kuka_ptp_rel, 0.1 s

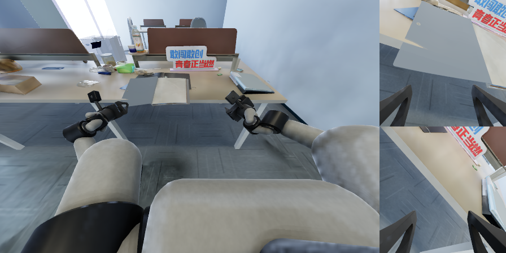R joints -10 72 -22 -149 25 36 19, 530 -153 67, 93 23 -28, 37 -66 66, 61. L joints 9 21 48 -124 48 56 -19, 543 436 39, 97 -9 -23, 1 -92 39, 75. Torso joints 409. Base. Camera 64 62 383, 69 0 -72, 0 -100 0

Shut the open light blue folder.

R: PTP_REL {A1 -0.17, A2 -1.09, A3 -1.03, A4 0.03, A5 -1.52, A6 0.71, A7 -0.12}
R: GRIP(60.2)
L: PTP_REL {A1 -0.35, A2 -0.55, A3 -0.82, A4 2.91, A5 0.00, A6 -1.47, A7 -1.13}
L: GRIP(73.9)
